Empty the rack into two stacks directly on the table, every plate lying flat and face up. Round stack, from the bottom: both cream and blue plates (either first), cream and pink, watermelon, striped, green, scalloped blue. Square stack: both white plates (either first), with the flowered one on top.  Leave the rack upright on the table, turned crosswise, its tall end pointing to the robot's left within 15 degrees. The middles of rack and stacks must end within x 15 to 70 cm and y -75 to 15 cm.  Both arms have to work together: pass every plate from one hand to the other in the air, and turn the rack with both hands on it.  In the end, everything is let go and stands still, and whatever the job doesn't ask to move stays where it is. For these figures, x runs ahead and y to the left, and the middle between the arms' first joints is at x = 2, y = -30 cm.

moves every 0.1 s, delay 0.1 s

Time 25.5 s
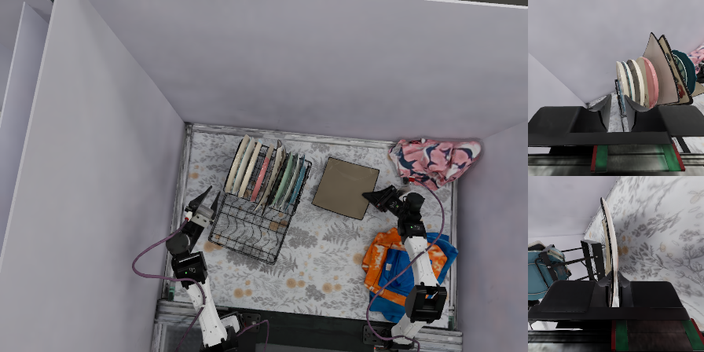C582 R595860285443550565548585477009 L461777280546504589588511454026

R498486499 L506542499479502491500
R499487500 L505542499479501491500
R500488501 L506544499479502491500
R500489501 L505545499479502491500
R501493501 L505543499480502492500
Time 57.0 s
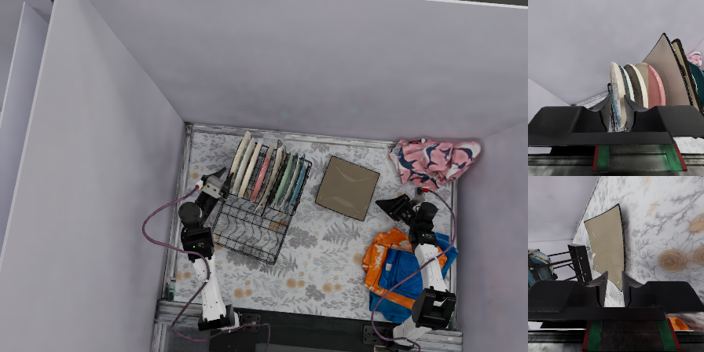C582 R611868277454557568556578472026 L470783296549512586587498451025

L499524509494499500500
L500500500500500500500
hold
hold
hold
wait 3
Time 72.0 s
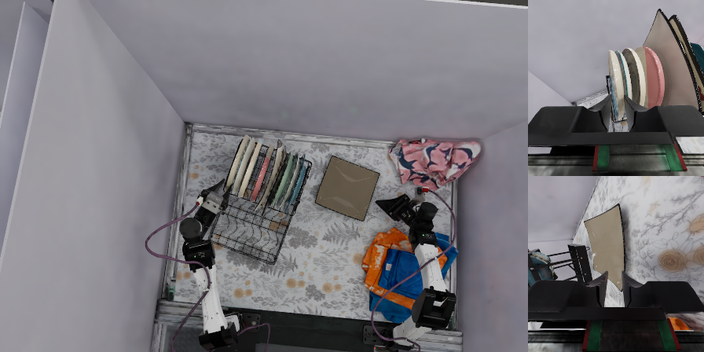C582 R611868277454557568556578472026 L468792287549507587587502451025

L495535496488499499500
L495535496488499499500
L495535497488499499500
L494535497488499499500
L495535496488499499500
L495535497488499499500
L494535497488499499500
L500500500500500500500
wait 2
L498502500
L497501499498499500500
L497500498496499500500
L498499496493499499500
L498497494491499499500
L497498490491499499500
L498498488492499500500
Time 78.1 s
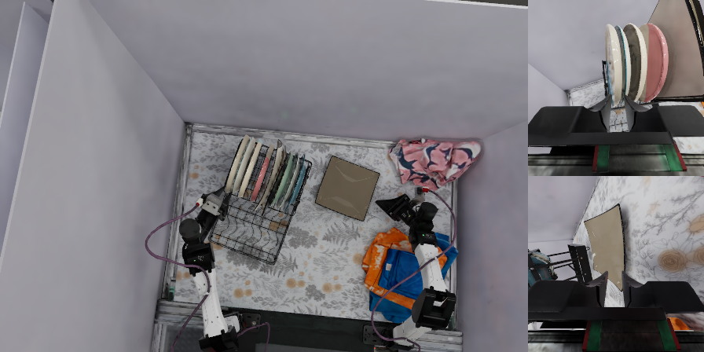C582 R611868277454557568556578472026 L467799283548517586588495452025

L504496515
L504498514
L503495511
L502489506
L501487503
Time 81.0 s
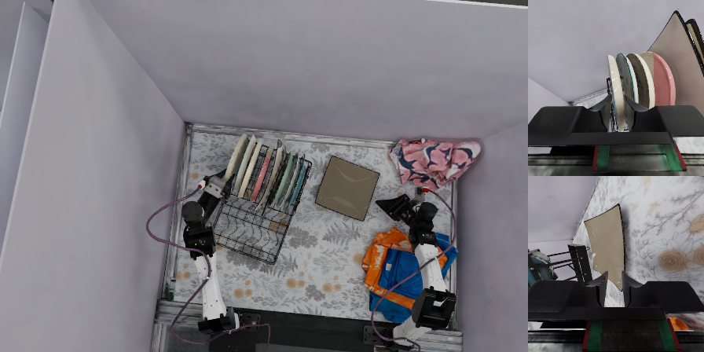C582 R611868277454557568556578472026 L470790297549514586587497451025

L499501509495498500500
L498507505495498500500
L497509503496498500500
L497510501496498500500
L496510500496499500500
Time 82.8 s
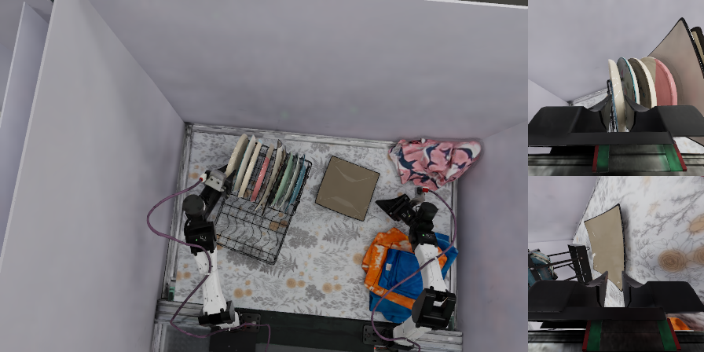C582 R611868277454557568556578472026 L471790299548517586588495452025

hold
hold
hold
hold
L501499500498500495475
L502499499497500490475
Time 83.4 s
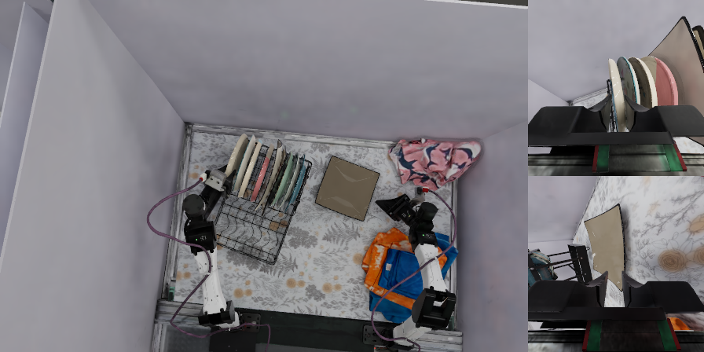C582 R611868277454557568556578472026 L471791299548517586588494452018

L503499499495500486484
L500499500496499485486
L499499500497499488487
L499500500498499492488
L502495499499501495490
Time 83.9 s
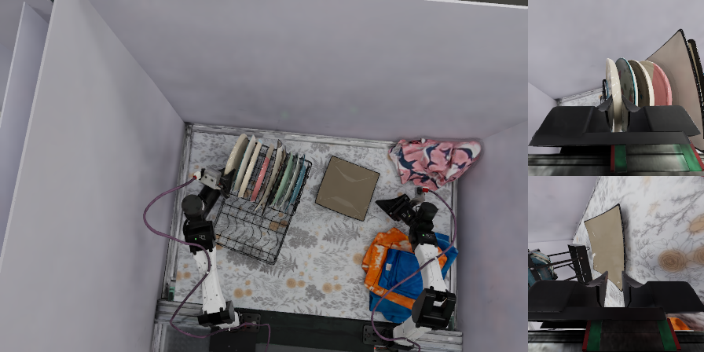C582 R611868277454557568556578472026 L470791299548515586587479455014

L503491498499501497490
L503480498499501497490
L504470497499501497490
L504456496501501497490
L505442492505501497490
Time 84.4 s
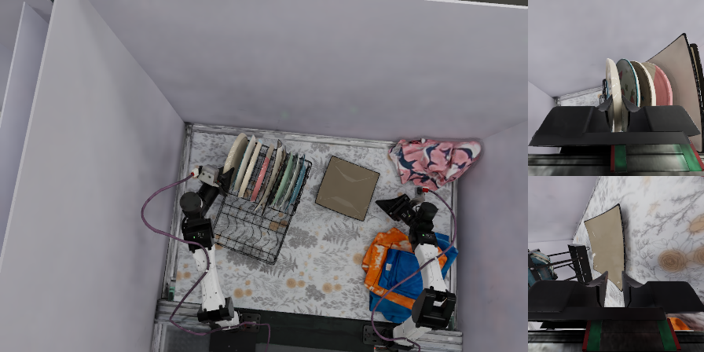C582 R611868277454557568556578472026 L470790301548519585587476456014

L506426489513501496490
L507411485521501495490
L508404483526501494490
L510396482529501494490
L511397482529501494490
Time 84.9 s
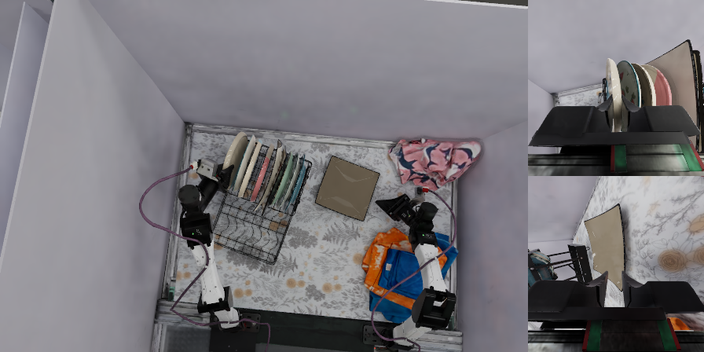C582 R611868277454557568556578472026 L470789302548523585587473458014

L511397481529502494490
L510398480530502495490
L510398480530502495490
L511398480530503495490
L511398480530503496490
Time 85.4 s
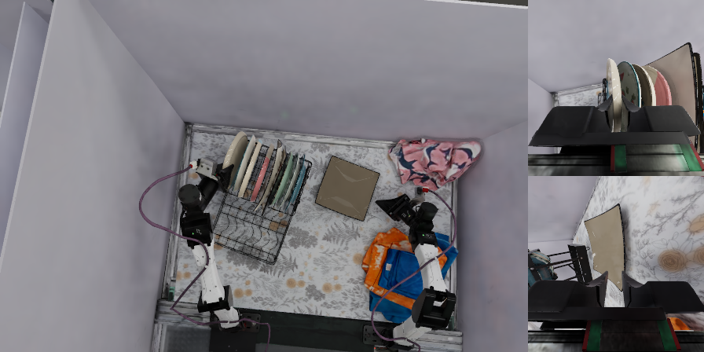C582 R611868277454557568556578472026 L470789302547523585587472460014

L511399480530503496490
L511401480530503497490
L510424483526504500490
L506458490517502502490
L501488503509500503490
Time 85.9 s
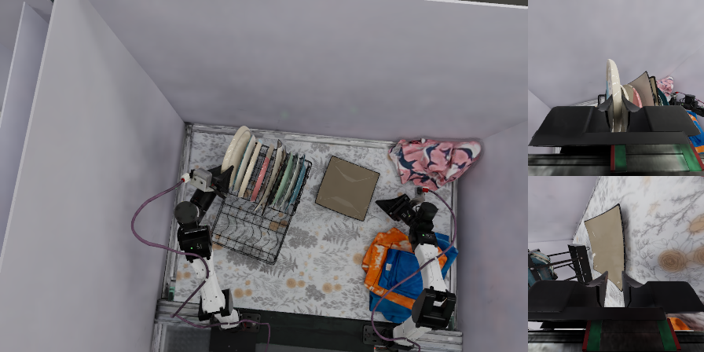C582 R611868277454557568556578472026 L472761295549498587585477452014

L500508512502500502490
L499520516
L498522515496499501490
L498522515496499501490
L498521514496499501490
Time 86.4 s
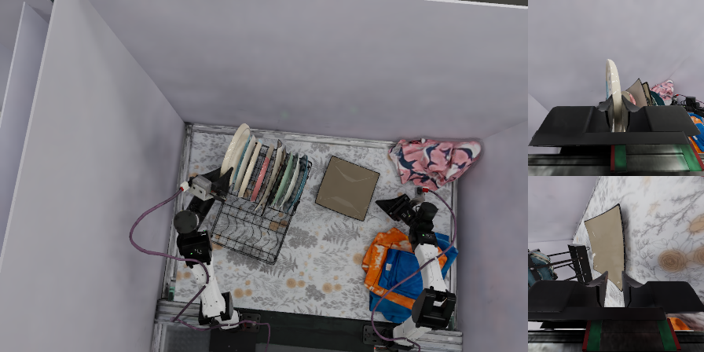C582 R611868277454557568556578472026 L472759295550494587585481450014

L498516511497499501490
L497510508
L497505504
L497500500
L496497498
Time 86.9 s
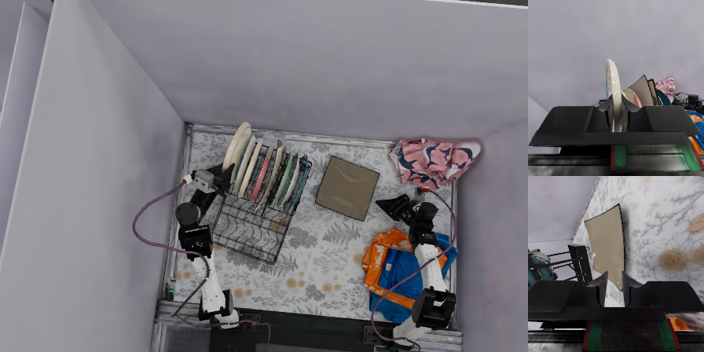C582 R611868277454557568556578472026 L473764299550498586584480450014

L496496498
L497496498
L497497498
L497497497
L498496497
L498497497
L499497497
L499496497
L499496497
R497494495499499501530 L500491490502499503490
R494488490499497501530 L501485484504499505490
R487473479498495502522 L503472466508498510490
R480457468498492503500 L505457449512498515490
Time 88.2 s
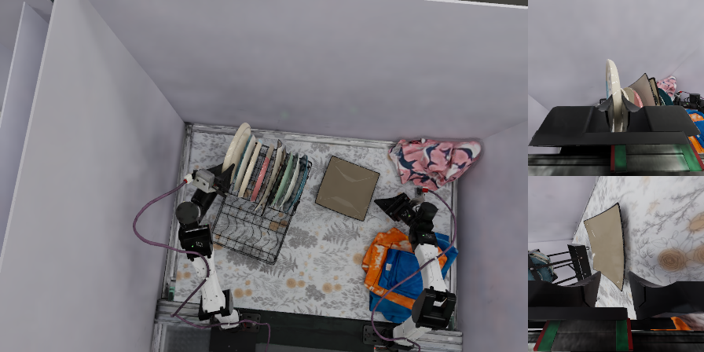C582 R611867276454558567555578471056 L472765298550500587585482451014

R474443458499490504500 L510446433515498519490
R469440451499488504500 L515439424518498521490
R465446446497486505500 L522446422518499521490
R464453444494485505500 L528458425516500521490
R465459442492486505500 L535476433512502520490
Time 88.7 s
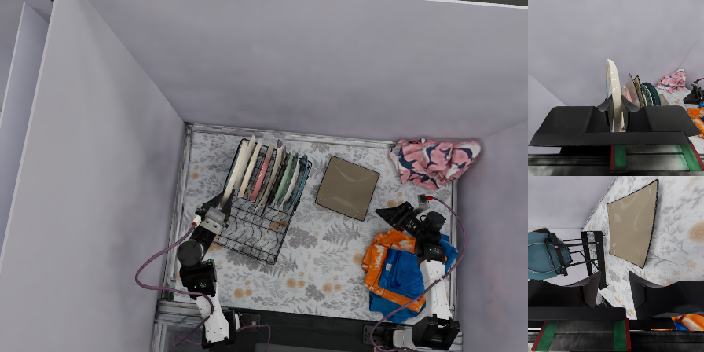C582 R602842263445554564555581479056 L478743270549493587587511452014

R466459442492486505500 L537489441509502519490
R467454442494486505500 L538503450506501518490
R467448443496486505500 L539510455505500518490
R468445444497487505500 L540515458506500518490
R468445444497487505500 L540516458507500518490
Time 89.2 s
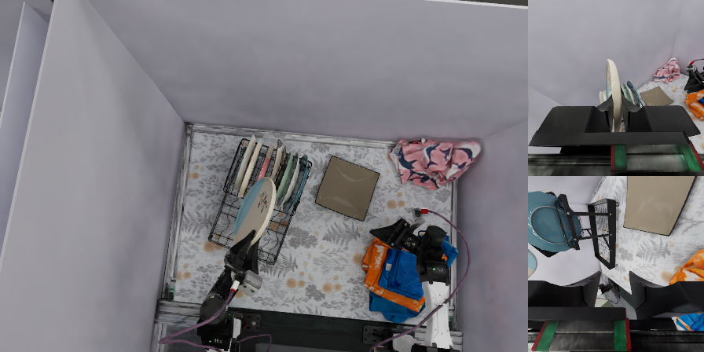C582 R592824245435554554553583482056 L497739242558493581578534447014

R469449444497487505500 L540520460509500517490
R471452445496487505500 L539521462510500517490
R477464454495489505500 L539526468511499517490
R482473463495491504500 L539526473513498516490
R488487476496494503500 L539532481514497515490
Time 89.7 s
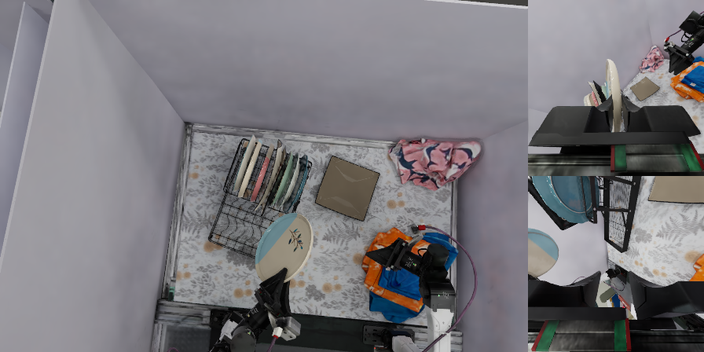C582 R583806229427551546551585488056 L517750218570501571561552439014

R492495485496495502500 L540533486516495513490
R494498491497496502500 L538536492517494511490
R496498493498497501500 L536536494518493509490
R496497494499497501500 L533539497517493507490
R496497495500497501500 L531541499517493506490
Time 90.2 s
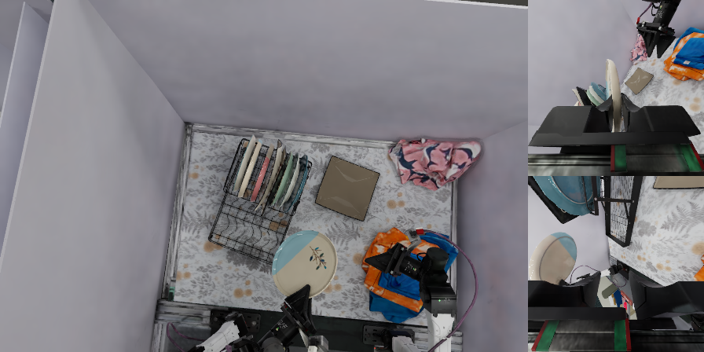C582 R582805226426552543551585486056 L533773207573509567544570443014

R496497496500497501500 L530545501517494505490
R497498498 L530548502516494505490
R499499499 L529550502516495505490
L528551502515496505490
L527550503515496505490
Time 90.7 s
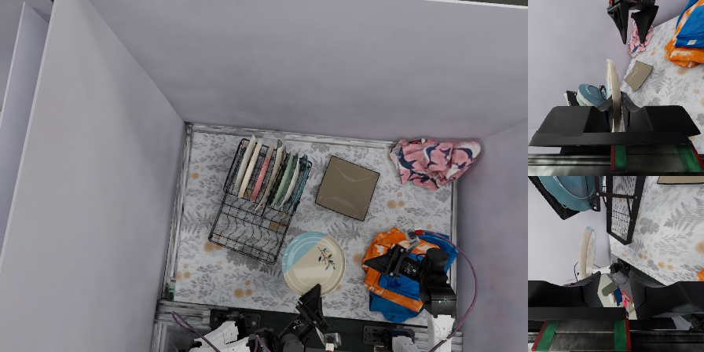C582 R581804225424551541550586487056 L543799205571508570535582454014

R500502501 L527553503514497506490
R500502502 L523543502512497505490
R500502502 L518531501510498504490
R500502502 L512511502508498501490
R500502502 L507498502507498499490
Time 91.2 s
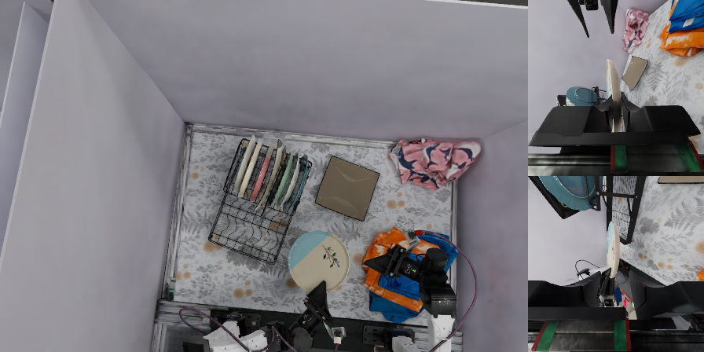C582 R581804224424551541550586488056 L550817205570507571529588462014

R500502502 L504497502506498500490
R500501502 L504501502505498502490
R500501501 L504506501504499504490
L505509500503499505490
L505510500502500505490
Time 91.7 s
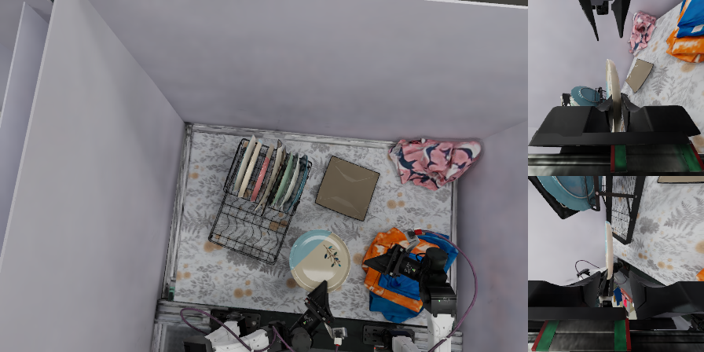C582 R581805225424551541550585487056 L550814205569502572533588466014

L504509499501500504490
L502505500
hold
hold
hold
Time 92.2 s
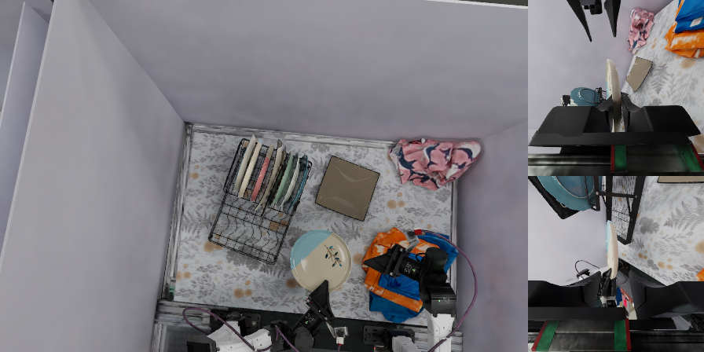C582 R580805225424551541550585487056 L551817205569504572530590467014

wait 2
R497504499
R494508497
R487515495
R483522492
R478520495
R475516500503503500500
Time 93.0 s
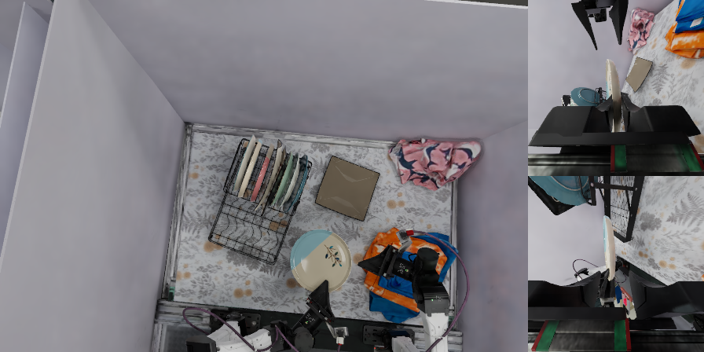C582 R575811222423552537550585486056 L551817205569504572530590467014

R473512506504504500500
R473513509503504500500
R478511510503505499500
R483508510503505499500
R492507509503505499500
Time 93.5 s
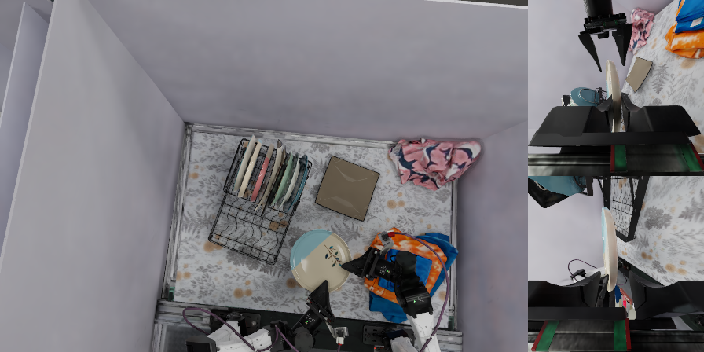C582 R563814221422551537551585488056 L551817205569504572530590467014

R498506508502505499500
R502506507501504499460
R503505505501504499460
R503505503500503499460
R503505503500503500482
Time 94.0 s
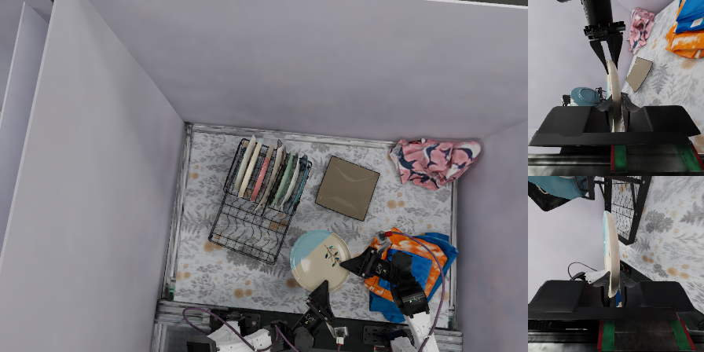C582 R562815223424551539550585487014 L551817205569503573531589467014

R502503502501502500487
R503503502502501499487
R503502502502501499487
R502501501
R502501501
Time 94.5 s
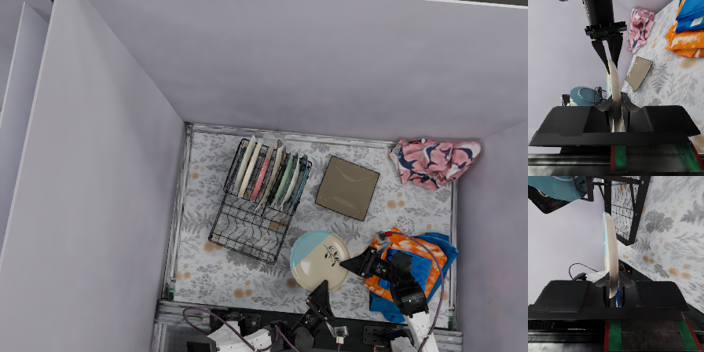C582 R562816223423550540549586487013 L551817205569504573530589467014

hold
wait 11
L500499500501500500538
L500498500501500500538
L500499500500500499534
R497493499 L499505500
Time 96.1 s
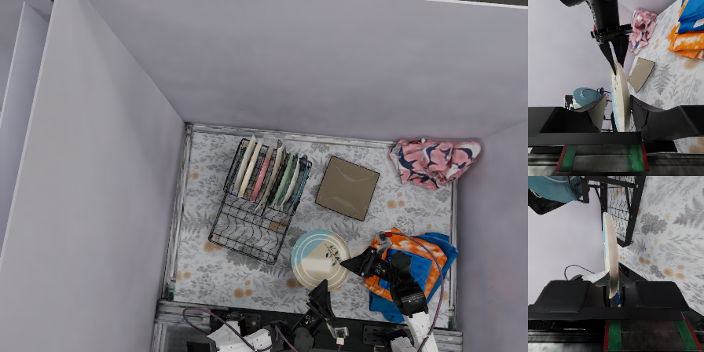C582 R563818223426553541553584487013 L551815205569502573530590469051

R496491500500499503490 L499505500
R496491500500499503490 L499505499
R497491500500499503490 L500505499
R497492500500499503490 L500505499
R497492500500499503490 L500505500
R496492500500499503490 L502504492
R497492500500499503490 L504503485
R497495500500496503490 L508499471
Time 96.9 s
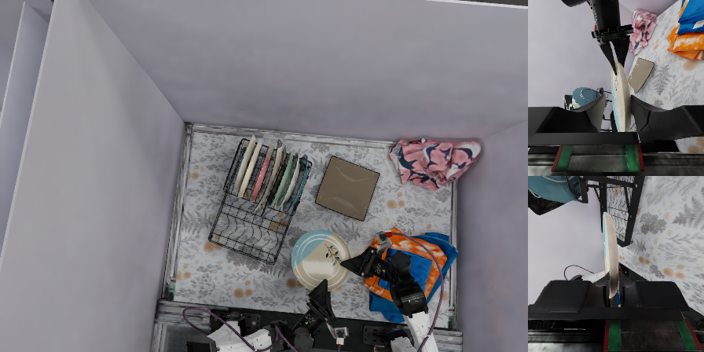C582 R563818223426553541553584487013 L552815204569501572532589468051

R497498499500494503490 L510498462498499501500
R497505497500487502490 L502493467494497499469
R498511494500481503490 L494492478491494499469
R497515490500475504490 L481490500486492497478
R497518486500471505490 L471486514484491496500
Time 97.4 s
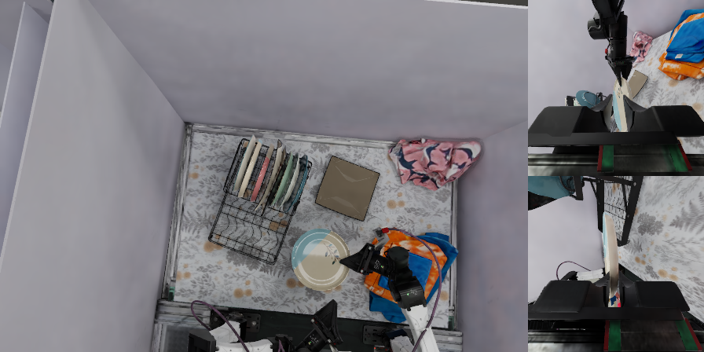C582 R564823225424555534556582493013 L554803191571495571544581462021

R496518482500469506490 L463485529482491494500
R495517478499467507490 L460487538481491494500
R495517475499467508490 L461497546481492496500
R495518473497467509490 L466505546481495498500
R495520470496468510490 L469512547480498499500
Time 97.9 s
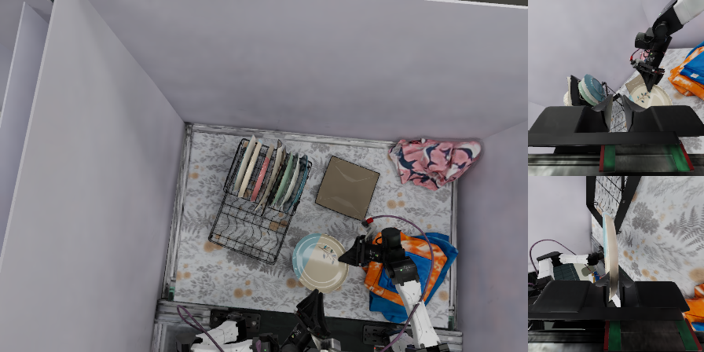C582 R563835225418557510558580517013 L536783207557491582570556457021

R495520468494468511490 L472514546479500499500
R494520465492469512490 L473516546478501498500
R493518463491469512490 L474517545477503497500
R493516461489471513490 L476519545476504496500
R491514459488473513490 L478523546474504495500
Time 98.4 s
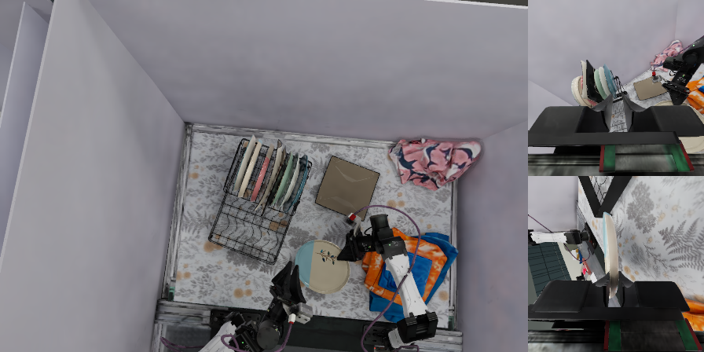C582 R564851225420558485548577542013 L515772229545492589585536460021

R491513459485479512490 L480527547473505494500
R492512462484485511490 L478529547472506492500
R493504465482492510490 L475529548472506490500
R494498469482497509490 L472527547472505488500
R494489470480501508490 L474527546472506487500
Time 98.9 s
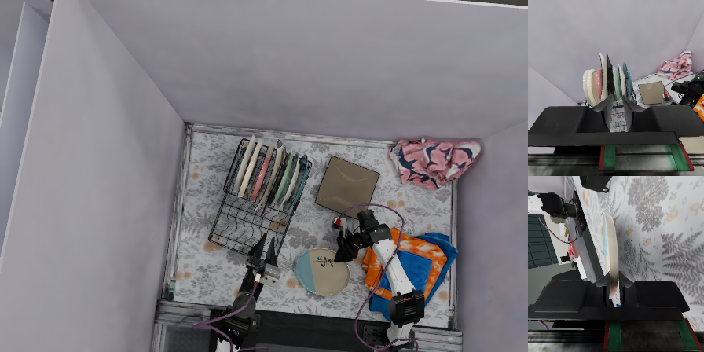C582 R563863222423557469535577554013 L498766249538499592591515462021

R495487470480502507490 L475529545473505486500
R495487470479502506490 L486533541475506488500
R495487470478502505490 L495537536477506490500
R495487470478503505490 L506539526480506494500
R495487470478503505490 L510538518483505496500
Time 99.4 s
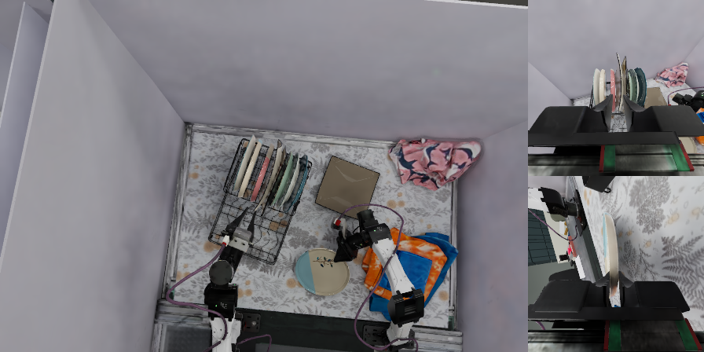C582 R563862222423556469533576556013 L489765266540506592592498460021

R496487470478503504490 L509536510485504498500
R496485474480503504490 L506533505487503499500
R496483479483502504490 L504531504487502500500
R497484483486502503490 L503532504487502500500
R498487486489502502490 L503532505487502500500
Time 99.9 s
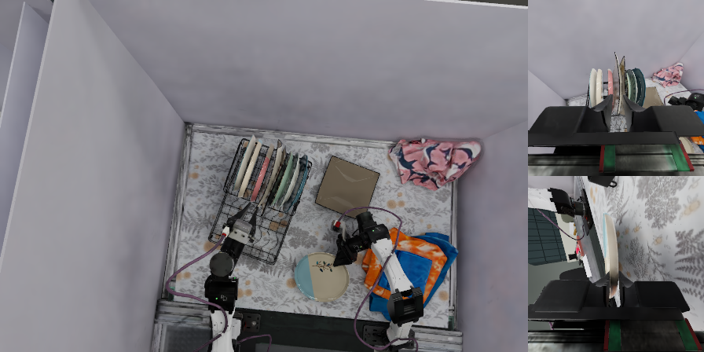C582 R562862217420549464531583546013 L489765267541507591591495459021

R500491490492501500490 L503534505487502500500
R501494492494501499490 L503533505488501500500
R502496495496500498490 L502527503490501500500
R501498497 L501518500493500500500
L501513499495500501500
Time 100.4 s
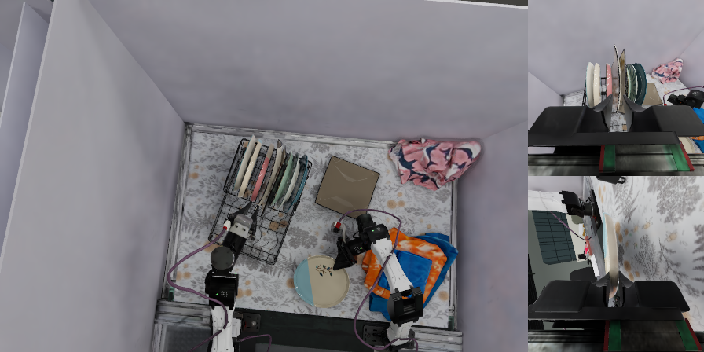C582 R562859214419545462530587539013 L490771268542514590591492459021

L500510500497500501500
L500506501
R501501502 L500503501
R501501502
R501501502 L500498501
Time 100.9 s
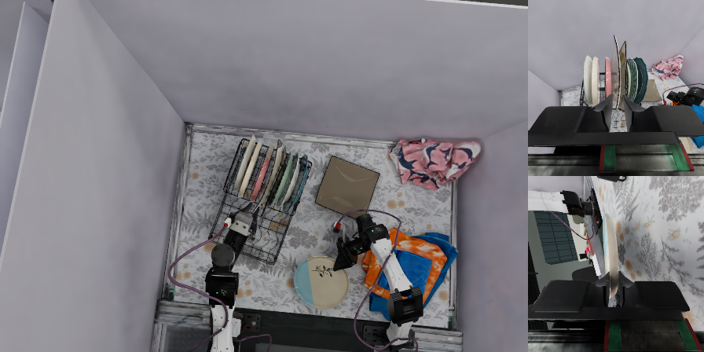C582 R562859214420545461530587538013 L490774268542518589591490459021

R501501502 L500497501
R501501502 L500497501
L500497501
R501501502 L500497500
L500497501
L500497501
L500497501
R499506500501498499490 L501499505
R498512498500496498490 L503500509500500501500
R497522497500494498490 L507503518498500501500
R497531496499493497490 L509504525497500502500
R500536496500494496490 L510504526497499502500
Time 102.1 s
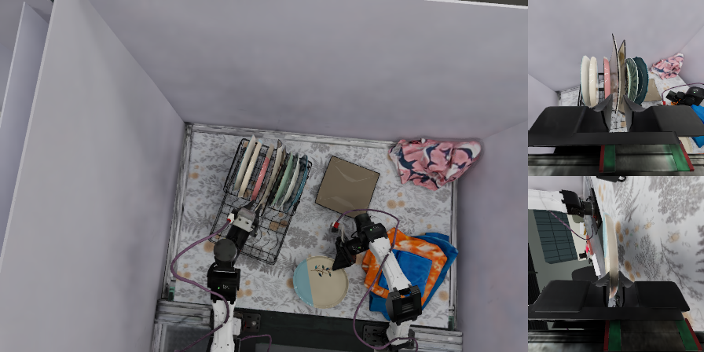C582 R560862214421545459530588538013 L493776273544519588590490457021

R503536499502496496490 L509505522496499502500
R506534503505498495490 L506507514497498502500
R508534503505499494490 L503508509498498501500
R509537502504500492520 L500511505
R510539502505501490520 L499513505
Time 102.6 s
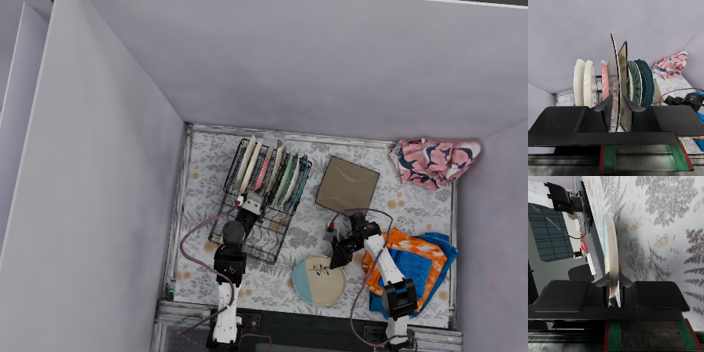C582 R560869214423547458532586539014 L497780280544523587590490457021

R510540503508499490519 L498518507
R510539505511498489500 L499514507
R512528509511498490500 L498508505
R514520511510497492500 L499508502
R519507516509497493500 L499507499
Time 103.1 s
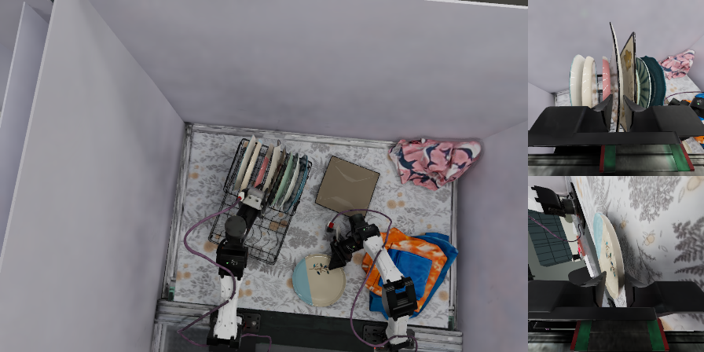C582 R561875215424552460537584539033 L497786284542523588591491459021

R524498522509497494500 L499507497
R529487528509497494500 L499507497
R534484529509497494500 L499507497497500500500
R534486521507497493500 L499507496497500500500
R531492514506495492500 L499507496497500500500
